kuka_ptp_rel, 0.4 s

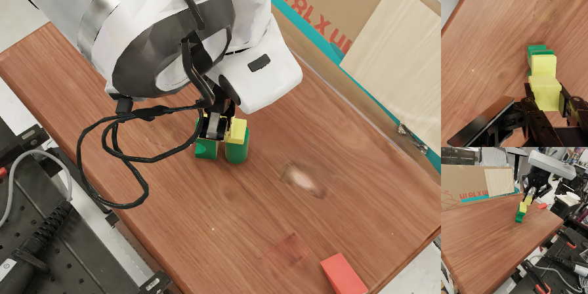R joints -18 15 14 -133 -8 149 52, 528 -25 110, 1 1 -100, 75 66 2, 29. Camera 290 -321 812, 27 34 -90, 78 -62 0

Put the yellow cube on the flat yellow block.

PTP_REL {A1 0.31, A2 1.16, A3 -0.28, A4 0.14, A5 -0.66, A6 0.99, A7 0.62}
GRIP(0.4)
